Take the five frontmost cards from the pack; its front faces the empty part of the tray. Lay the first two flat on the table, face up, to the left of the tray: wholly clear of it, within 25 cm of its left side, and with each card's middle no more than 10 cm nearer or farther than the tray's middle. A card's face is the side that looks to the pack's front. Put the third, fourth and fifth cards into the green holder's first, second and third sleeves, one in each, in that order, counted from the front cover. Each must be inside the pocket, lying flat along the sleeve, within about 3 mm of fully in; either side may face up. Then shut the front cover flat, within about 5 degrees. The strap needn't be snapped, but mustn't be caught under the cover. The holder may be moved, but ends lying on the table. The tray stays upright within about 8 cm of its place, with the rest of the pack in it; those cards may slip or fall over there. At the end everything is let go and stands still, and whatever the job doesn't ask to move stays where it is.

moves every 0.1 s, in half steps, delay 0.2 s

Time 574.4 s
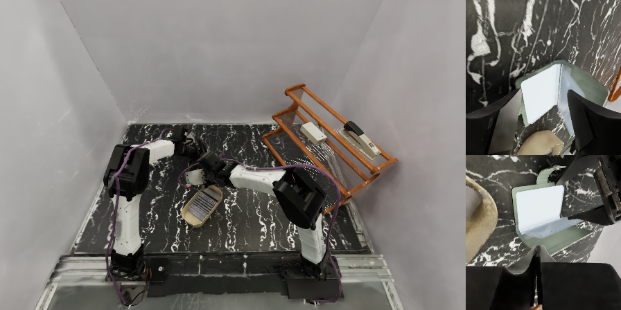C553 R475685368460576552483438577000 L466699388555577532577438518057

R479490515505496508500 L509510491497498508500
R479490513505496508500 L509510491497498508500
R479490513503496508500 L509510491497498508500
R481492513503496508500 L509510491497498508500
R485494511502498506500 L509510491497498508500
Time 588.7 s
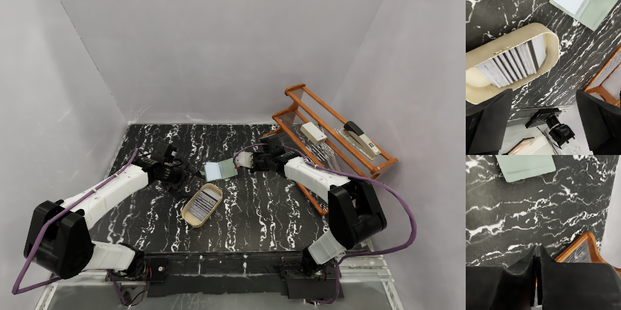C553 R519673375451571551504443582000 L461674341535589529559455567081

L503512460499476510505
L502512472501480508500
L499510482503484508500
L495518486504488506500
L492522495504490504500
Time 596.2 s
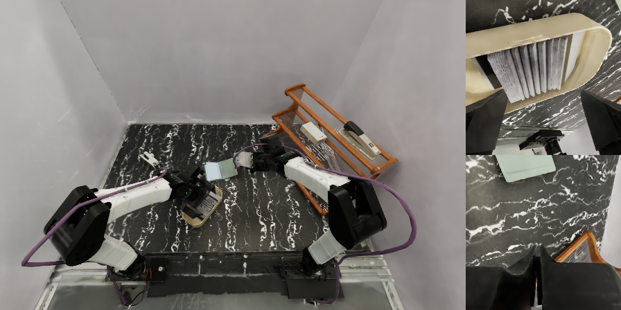C553 R519673375451571551504443582000 L471693333518596523555471579092

L512490529479502513500
L510492527481502511500
L506492522485500509500
L499490514488500505500
L499490514488500505500
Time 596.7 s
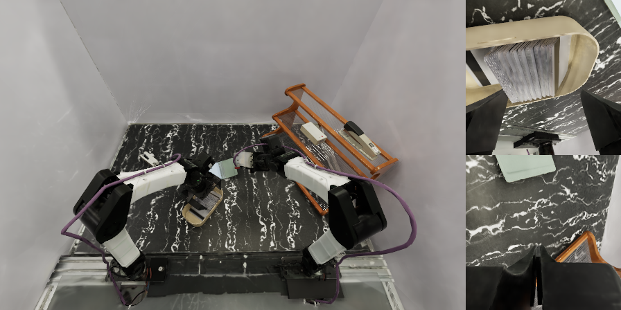C553 R519673375451571551504443582000 L475693339510599512556484581092

L499490516490500505500
L504492522490500505500
L504492522490500503500
L501492518492500503500
L497490514494500500500
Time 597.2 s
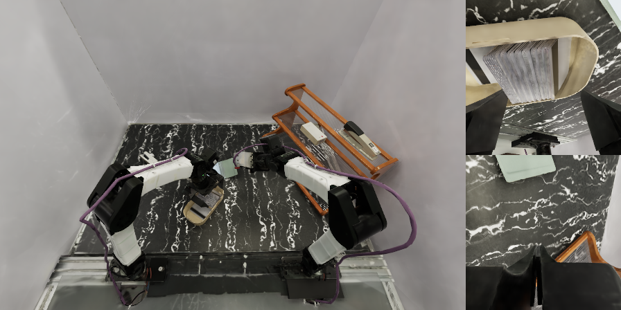C553 R519673375451571551504443582000 L477694341506600506557492582092

L495488510
L495486510
L495486510
L495488510
L497488508
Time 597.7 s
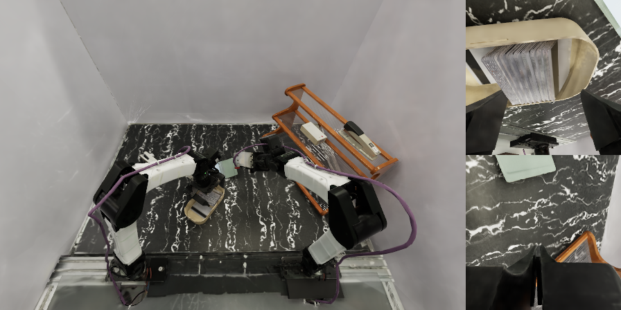C553 R519673375451571551504443582000 L477694342505600504557494582092

L498494502
L500498496
L500500494
L500500496
hold
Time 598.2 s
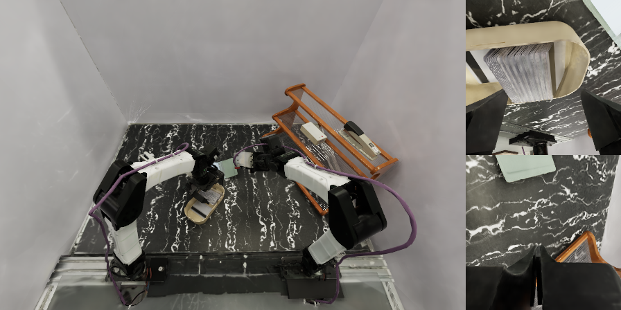C553 R519673375451571551504443582000 L476692344506600504557493582092

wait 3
R492498495504498500500
R485496489506496500500
R474496472512492499500
R463490456518488499500
R452486441524484500500
R450482437526482500500
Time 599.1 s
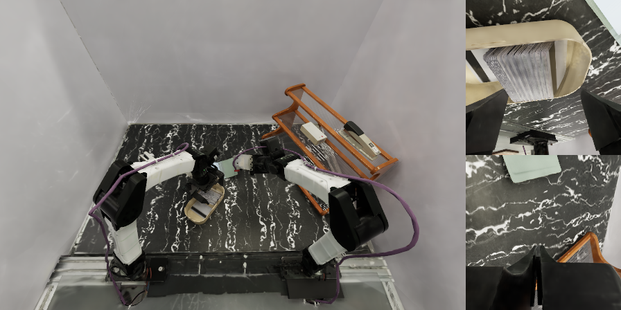C553 R518675371451571550501443582000 L476692344506600503557494582092

R452482443526484500500
R452484445526486498500
R454488443526486498500
R454490437526486498500
R469490460522492498500
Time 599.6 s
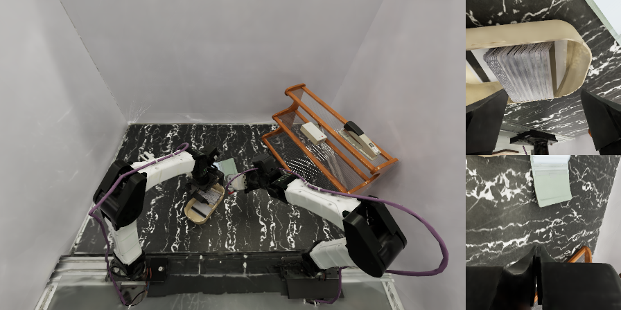C553 R508675355444566550490435575000 L476692344506600503557494582092

R467486462522494500500
R465488460522494500500
R456492439524490500500
R467490454520492501500
R467488458520494503500
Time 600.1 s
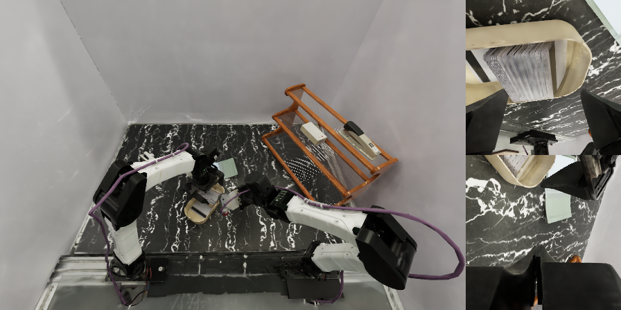C553 R499676339439562550479427565000 L476692344506600503557494582092

R467486458520494505500
R458492443522490502500
R467492454516492503500
R463490462518494505500
R457490465519494507500
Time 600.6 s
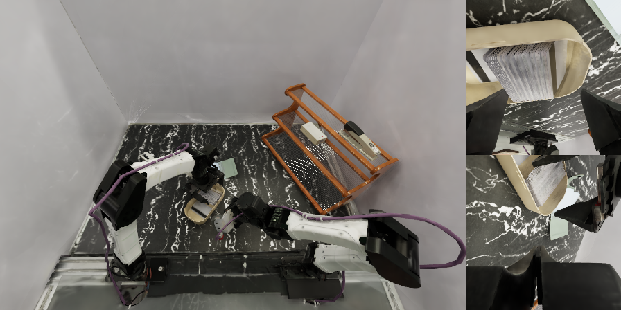C553 R493676327435559548472422557000 L476692344506600503557494582092

R460492469516494505500
R450500469516490503500
R447504482518490503500
R429512487522486500500
R423514491522484500500
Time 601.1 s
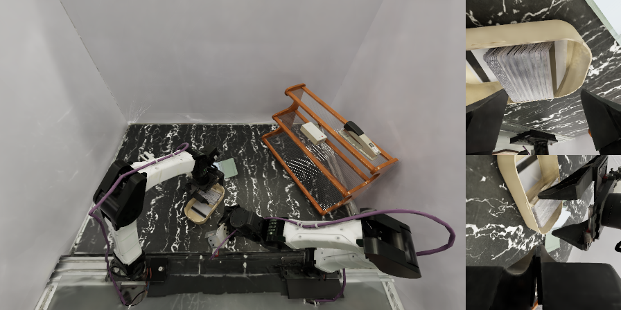C553 R484676318429554546469418548000 L476692344506600503557494582092

R436504502520490503500
R436490508520492505500
R433476513521494509500
R433476513519494509500
R441484512517494507500
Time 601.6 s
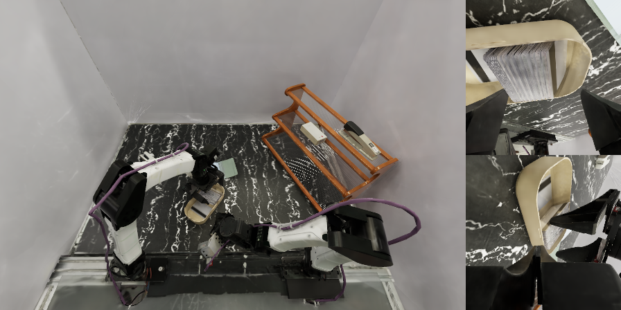C553 R477684315429555543461417540000 L476692344506600503557494582092

R453484509514496505500
R457482509514496505500
R458482507512496505500
R458484507512496505500
R458488507512496505500
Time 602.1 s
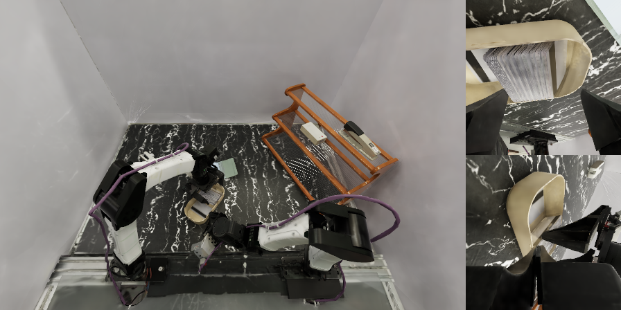C553 R471685316427553543460416535000 L476692344506600503557494582092

R460488507512496505500
R464486506510498505500
R470482504508498505500
R472478504508500505500
R474480504508500505500
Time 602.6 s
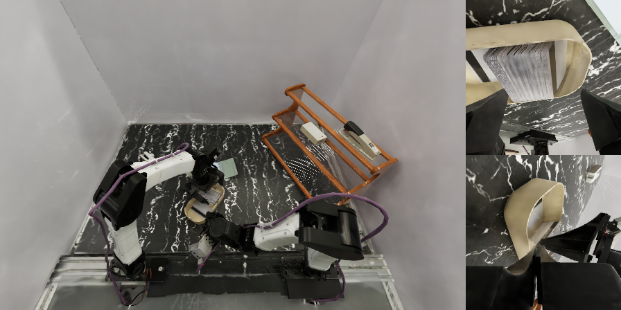C553 R468687316427552543459415533000 L476692344506600503557494582092

R476482504508500505500
R478482504508500505500
R482486505506500504500
R488488503
R494494502
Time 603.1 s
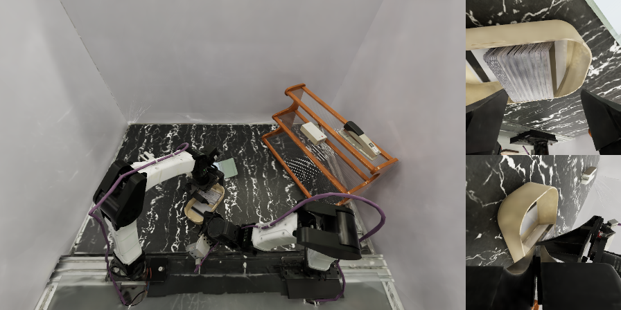C553 R466685316426550544460414531000 L476692344506600503557494582092

hold
R502504500
R502504500
R502504500
hold
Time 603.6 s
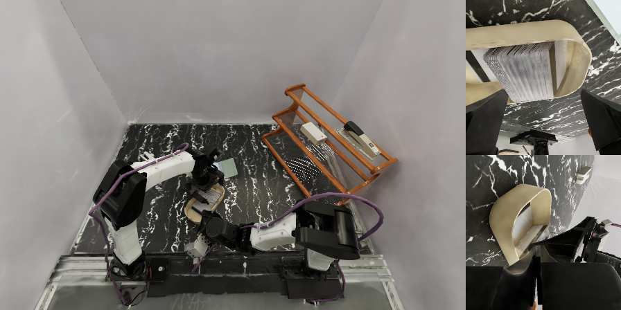C553 R465684317425549545461413529000 L476692344506600503557494582092

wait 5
R498510502500500502500
R494516506500500506500
R494528506
R498534506500500504500
R504532502
R510530499500500500500 L500498500
R514528499 L498498500
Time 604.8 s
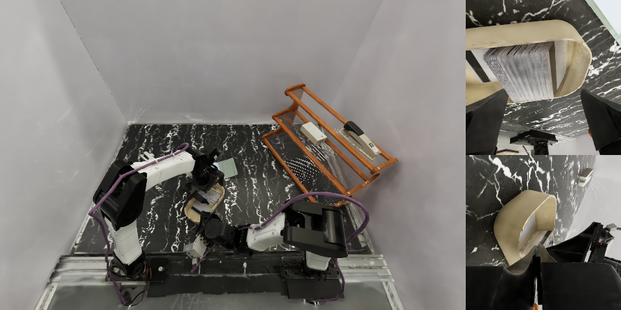C553 R463688317424548545462412529000 L476692344506600503557494582092

R514526499498500498500 L498498500
R516522499 L498500498
R516518499498500496500
R514514499 L500500502498500502500
R514514499 L502500506496498502500
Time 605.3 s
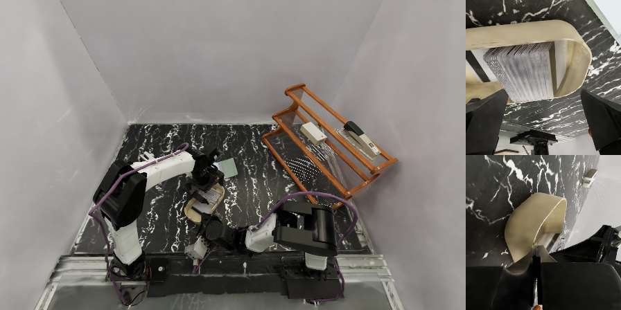C553 R463691317425548545462412529000 L476692344506600503557494582092

R514514499 L505500512
R514514499 L509500519496496502500
R514514499 L512500521
R512512499 L512500525
R510512499 L514500529502496500500
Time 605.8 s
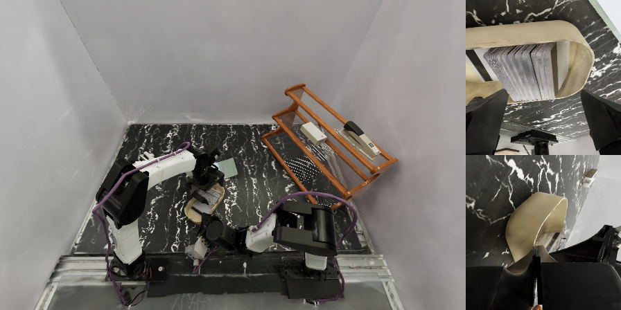C553 R464691317424548545462412529000 L476693344504600501557497582092

R510512499 L514498529
R510512499 L514498527504496498500
R510512499 L512498523504496498500
R508512499500500494500 L510498523506496498500
R508512499500500494500 L512498525506496498500
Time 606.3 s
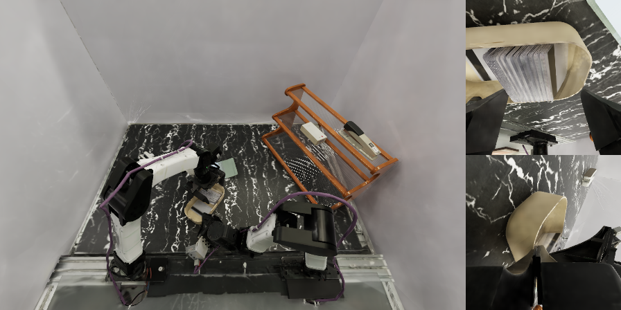C553 R464691317424547545463412529000 L477693344502600498557500582092

R508512499500500494500 L512496525506496498500
R508512499500500494500 L510498521506496498500
R508512499500500494500 L505498516
R508512499 L501500508
R508512499 L501500508
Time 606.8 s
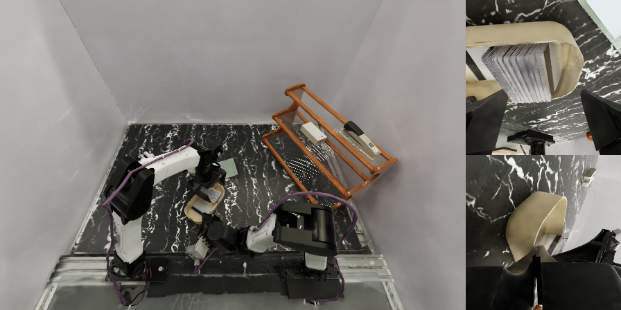C553 R464691317424547545463412529000 L478693346503600499556499583092

R508512499 L500500506
R508510499
R508510499
R508510499
R508510499
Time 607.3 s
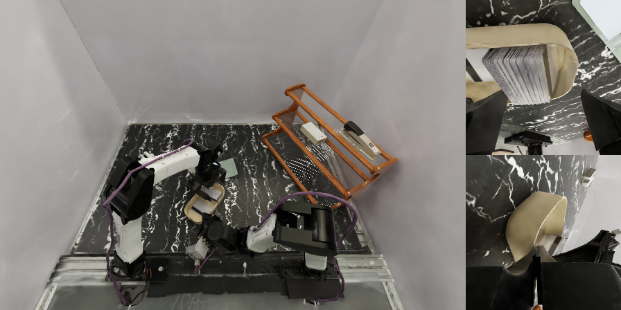C553 R464691317424547545463412528000 L478693347503600501555498583092

R506510500 L498502496
R506510500 L498500496
R506508500 L498502496
R506508500 L498502496
R504508500 L498502496
R504508498 L498502496
R504508498 L498502496
R504508498 L498502496
R504508498 L498500496
R504508498 L498502496
R504508498 L498502496
R504508498
R504508498
R504508498 L498510498496500502500
R504506498 L500520498492500503500
R504508498 L500532498490500505500
R504508498 L500536498488500507500
R504508498 L502524500490500505500
R504508498 L504514504490500505496
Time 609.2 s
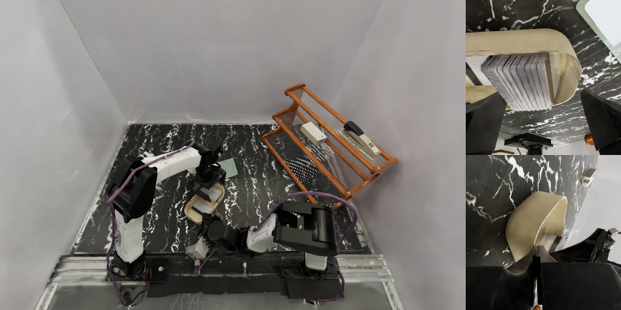C553 R464691317424547545463412528000 L478697347500600497555502583092

R504508498 L504506506490500505500
R504508498 L504502504490500505500
R504506498 L502502502486500507488
R504508498 L502502502485500509488
R504508498 L505500508483500509479
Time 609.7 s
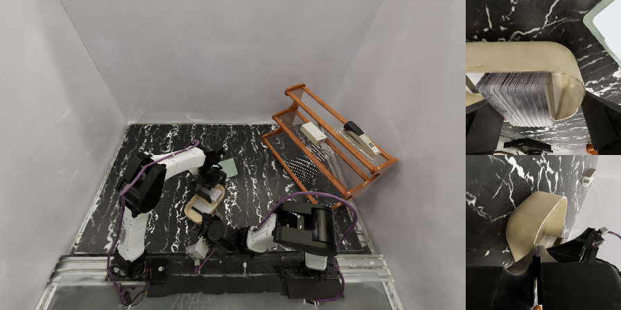C553 R464691317424547545463412528000 L478700347497600493555508583087

R504508498 L503502508481500511487
R504508498 L498500498481500509491
R502508496 L498498500488500505500
R500508494 L496498496492500503500
R499508492 L496498496494500502500
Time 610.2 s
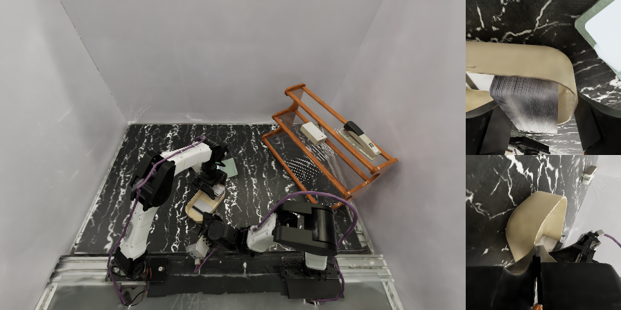C553 R465691318425547546463412528000 L479701350492598484554517583067

R499508492 L496498496
R499508492 L496498496
R500506494 L496498496
R500506494 L496498496
R502506496 L496498496
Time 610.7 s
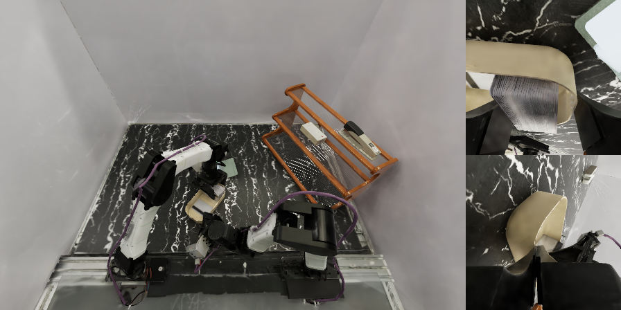C553 R465691318425547546463412528000 L479701350492598483553519582067

R500506496 L496500496
R502506496 L496500496
R500506496 L496500496
R500506496 L496500496
R502506496 L496500496
R500506496 L496500496
R500506496 L496500496
R500506496 L496500496
R500506496 L496500496
R500506496 L496500496
R500506496 L498500496498502500504
R500506496 L498500496
R500506496
R500506496
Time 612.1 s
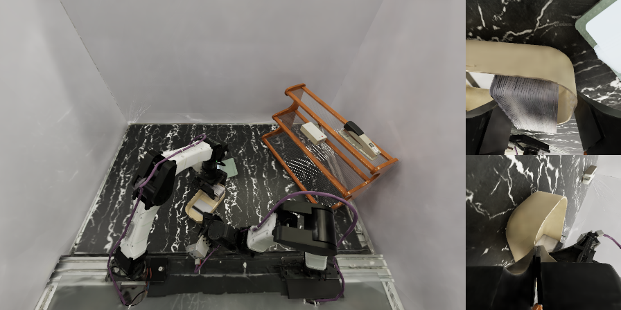C553 R465691318425547546463412528000 L479701350492598482554519582069

R500506496 L504500498
R500506496 L504500498
R500506496 L504500498
R500506494 L504500498
R500506494 L504500498
R500506496 L504500498
R502506496
R502506496
R500506496
R502506496
R502506496
R500506496
R502506496 L500500500500498500505
R502506496 L500500500500498500505
R500506496
R502506496 L504500504
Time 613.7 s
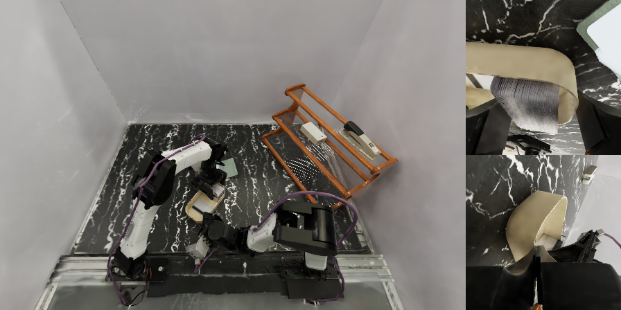C553 R465691318425547546463412528000 L478701349491598481554520582073

R502506496 L504500504
R502506496 L502500504
R502506496 L502500504
R502506496 L502500504
R502506496 L504500504
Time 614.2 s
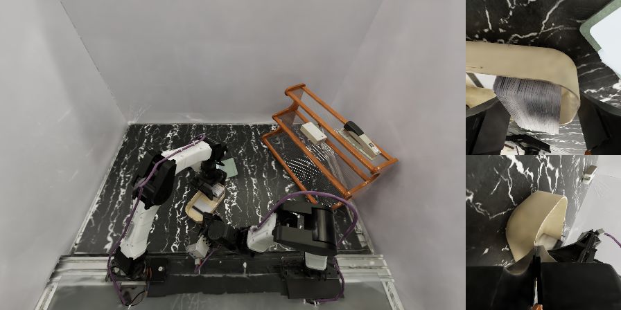C553 R465691318425547546463412528000 L478701349491598481553521582075

R502506496 L502500504
R502506496 L502500504
R502506496 L502500504
R502506496
R502506496
R502506496
R502506498
R502506496
R502506496
R500506496
R502506496
R500506496
R500506496
R500506496
R500506496
R500506496
R500506496
R500506496
R504502494496500494500
R508496495495500492500
R508484495495500492500
R504472496
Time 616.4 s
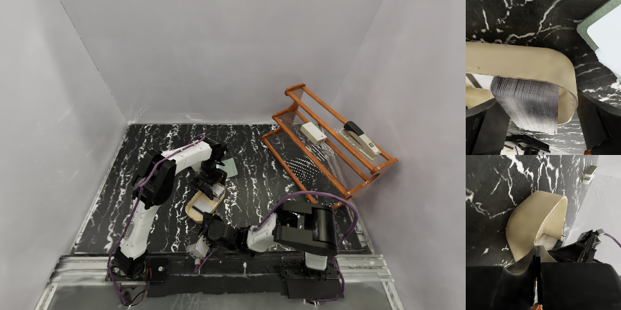C553 R465691318425547546462412529000 L478701350492598482553520582075

R501464492498498500514 L500500498500500500511
R501454488500498504507 L500500496500500502511
R513442483501498508513 L498486494500502500508
R527436478501500508505 L496474494
R522422476503500514513 L495458492502502500500
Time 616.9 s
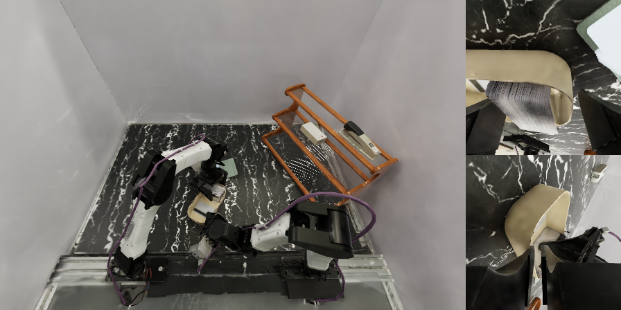C553 R470691317430556545454417531007 L478701350492598482553520582086

R512416477503498520508 L499442490506504498500
R487418487506498526505 L502420494510504495500
R464412499508500535500 L502400496515504491500
R442402504511500543500 L502396496517504489500
R436400506511500545500 L500402496517504489500
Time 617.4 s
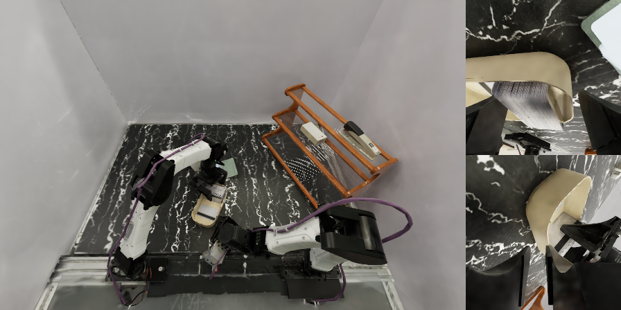C553 R481691312436564542445424533020 L478698349492598482554520582086

R436400508511500545500 L491426491515502491500
R436398508511500545500 L485448485514502493500
R434398509511500545500 L470466468512502495491
R436400508511500545500 L461478459514502493491
R439408510511500543500 L452482449514502493486
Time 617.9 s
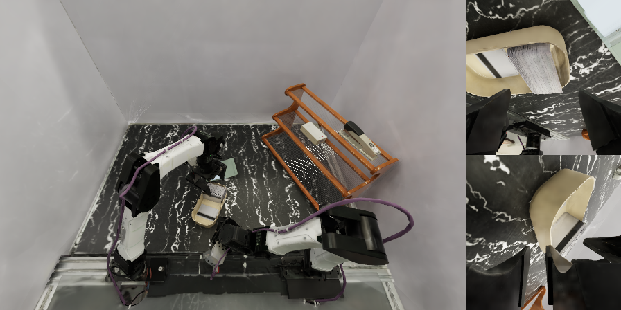C553 R481691311436564542445423533020 L477686347498599490554509583084

R445420514511502539500 L450482445517502491492
R455436511508502532500 L465480464515504491494
R466452508506500526500 L470486474516502493495
R476466506503500518500 L475492484514502493495
R484476503503500514500 L477510486510502495495
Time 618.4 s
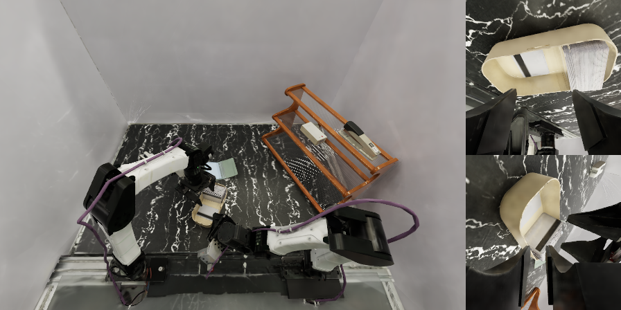C553 R476683312429555544454417531020 L469684336500600493555506584069

R488484503503500510500 L479514491510502495500
R492488501502500506500 L488526503510502495500
R496494500 L492534507508502497500
L495530508508502497500
L495526510508502497500
